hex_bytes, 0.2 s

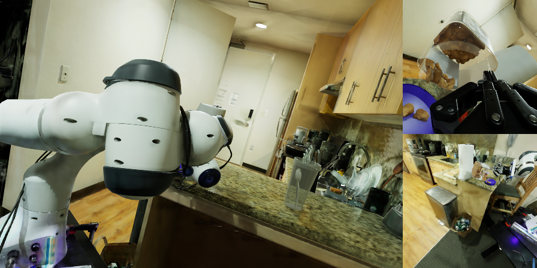R 1 215 1070, -24 -7 97, 61 -79 10, 3. Camera 351, 4 16 99, 97 -26 0

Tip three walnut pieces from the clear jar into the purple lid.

8277DD8A5800800800FFF
